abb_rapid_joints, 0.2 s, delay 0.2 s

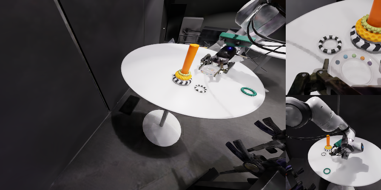R joints -23 52 3 -86 47 98 38, 598 -20 50, -13 85 -51, 99 13 -4, 83. Camera 352 496 329, 62 -30 -73, -43 -90 1
MoveAbsJ [-22.8,51.9,2.8,-86.4,47.0,97.8,38.4], vmax, fine, tool0;
g_MoveTo 83.2;

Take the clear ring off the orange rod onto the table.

MoveAbsJ [-22.4,57.6,3.0,-81.4,46.8,99.7,36.6], vmax, fine, tool0;
g_MoveTo 48.0;
